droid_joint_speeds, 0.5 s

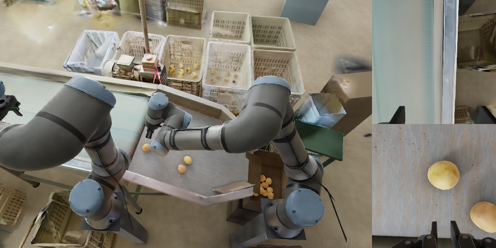R joints -23 -128 -92 -34 93 165, 390 238 509, 5 26 -96, -99 13 -2, 20. L joints -19 -83 -108 -80 90 172, 267 749 749, 0 0 -100, -98 19 0, 88. Camera -189 32 1494, 55 1 -83, 4 -100 1

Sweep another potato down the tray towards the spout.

[-0.04, 0.08, -0.31, 0.22, 0.01, -0.04, 0.77, 0.00, 0.00, 0.00, 0.00, 0.00, 0.00, 0.00]
